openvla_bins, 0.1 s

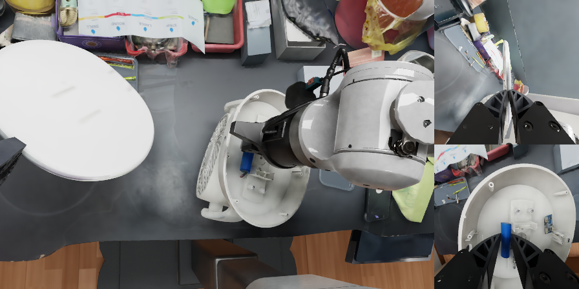R 55 11 535, -37 9 92, 90 26 34, 18. L -222 3 367, 37 -66 66, 47 -48 -74, 8. Camera 712, 18 -19 -97

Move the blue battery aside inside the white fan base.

130 128 124 128 128 128 35 128 128 128 128 128 128 0
